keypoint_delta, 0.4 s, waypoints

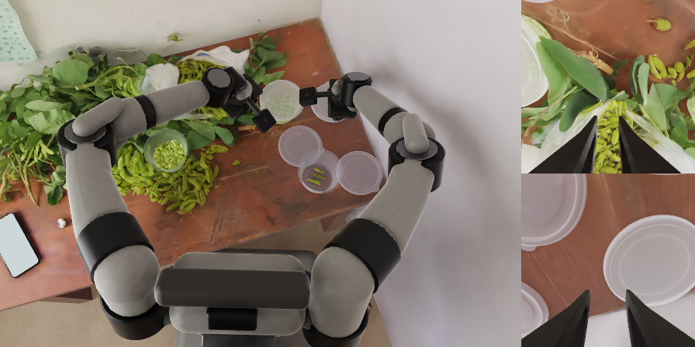R 216 1132 519, 1 100 0, 3 0 100, 33. L -49 1067 497, -8 100 4, -72 -3 -69, 20. Camera 1186, 1 96 29, 100 -1 0

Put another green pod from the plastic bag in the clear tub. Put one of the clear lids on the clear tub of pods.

R500500500500500495500500504 L424509548494500513507498512
